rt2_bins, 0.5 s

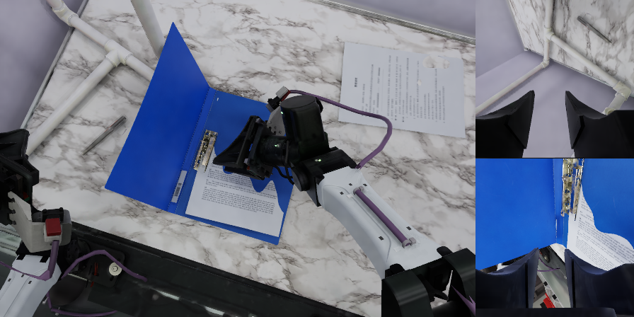R 273 57 87, 1 82 -58, -2 -58 -82, 36. L 161 323 279, 69 -14 -71, -70 13 -70, 41. Camera 129 -11 748, 23 7 -97, 29 -96 0

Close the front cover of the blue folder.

0 96 127 167 102 99 106 113 128 128 128 128 128 128 142
